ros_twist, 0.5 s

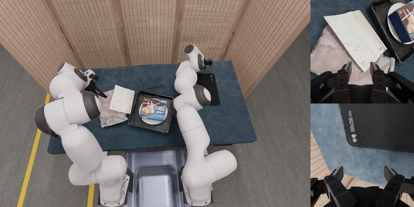R 815 -404 68, 23 -53 -82, 13 85 -51, 77. L 515 349 151, -2 -47 -88, -68 -64 36, 36. Camera -126 -23 1209, 47 1 -88, -1 -100 -2

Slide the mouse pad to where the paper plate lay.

right_twist: {linear: {x: 0.000, y: -0.001, z: -0.020}, angular: {x: 0.00, y: -0.01, z: 0.00}}
right_gripper: {position: 0.076}
left_twist: {linear: {x: -0.001, y: -0.001, z: 0.002}, angular: {x: 0.00, y: 0.00, z: 0.00}}
left_gripper: {position: 0.036}
